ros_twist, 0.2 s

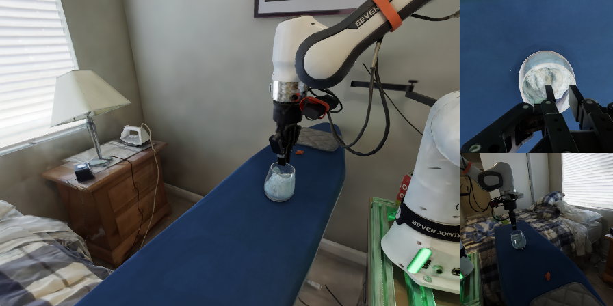R 344 -6 124, -1 1 -100, 20 98 0, 21. Camera 190 593 439, 43 -79 -44, -88 -47 -2

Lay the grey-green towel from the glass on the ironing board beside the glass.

twist: {linear: {x: 0.000, y: 0.000, z: 0.000}, angular: {x: -0.01, y: 0.01, z: 0.01}}
gripper: {position: 0.022}
